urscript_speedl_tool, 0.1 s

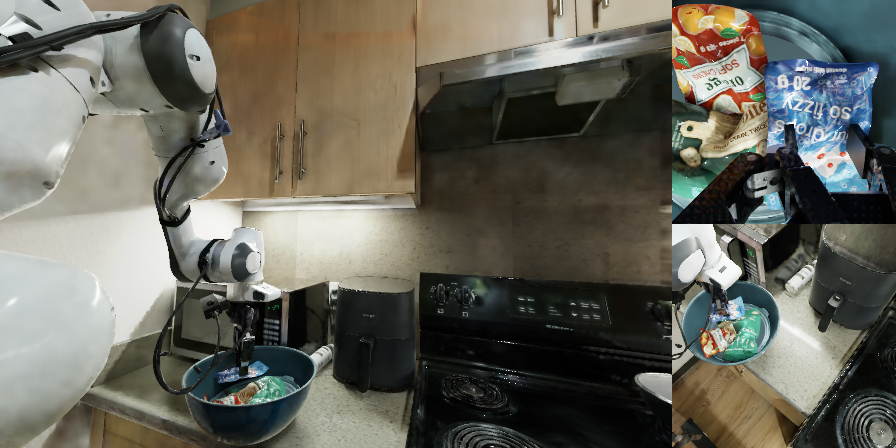R -227 315 703, 1 100 0, -50 1 86, 42. Camera 428, 0 -7 100, 100 -3 0

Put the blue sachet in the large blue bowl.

speedl(in_tool([0.002, 0.000, 0.027, 0.00, 0.00, 0.00]), a=5)
rq_move(232)
